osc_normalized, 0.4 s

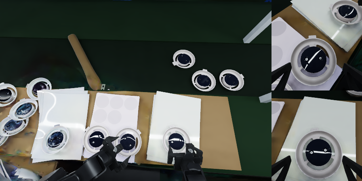R 294 -319 117, 69 7 -72, 9 -100 -1, 99. L 274 -46 117, 44 -55 -70, -77 -63 1, 99. Camera 304 -127 816, 35 5 -93, 6 -100 -3

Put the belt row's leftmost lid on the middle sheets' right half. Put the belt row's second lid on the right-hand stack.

[0.000, -0.003, -0.001, 0.000, 0.000, 0.000, -1.00, 0.005, 0.003, -0.003, 0.000, 0.000, 0.000, -1.00]
